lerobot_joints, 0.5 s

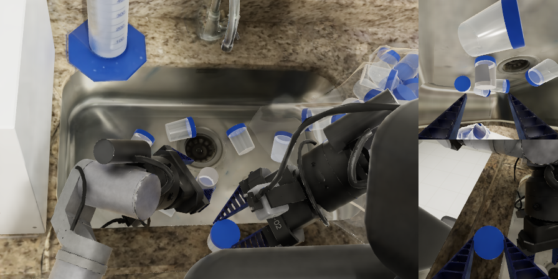R joints -62 -59 68 -127 -95 45 -131, 195 39 225, -26 72 -65, 94 34 0, 44. L joints -5 18 -15 -109 43 66 -48, 348 45 79, 33 -55 -76, 86 50 1, 67. Camera 3 207 954, 43 -19 -88, -8 -98 17
{"right_j1.pos": -61.9, "right_j2.pos": -58.8, "right_j3.pos": 68.0, "right_j4.pos": -126.6, "right_j5.pos": -95.0, "right_j6.pos": 44.7, "right_j7.pos": -131.3, "right_grip.pos": 43, "left_j1.pos": -5.2, "left_j2.pos": 18.1, "left_j3.pos": -14.7, "left_j4.pos": -109.4, "left_j5.pos": 43.5, "left_j6.pos": 66.4, "left_j7.pos": -48.0, "left_grip.pos": 65}

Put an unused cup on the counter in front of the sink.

{"right_j1.pos": -60.9, "right_j2.pos": -57.7, "right_j3.pos": 69.0, "right_j4.pos": -125.1, "right_j5.pos": -94.5, "right_j6.pos": 44.3, "right_j7.pos": -132.4, "right_grip.pos": 63, "left_j1.pos": -9.0, "left_j2.pos": 17.8, "left_j3.pos": -20.2, "left_j4.pos": -99.8, "left_j5.pos": 43.3, "left_j6.pos": 58.3, "left_j7.pos": -47.8, "left_grip.pos": 50}
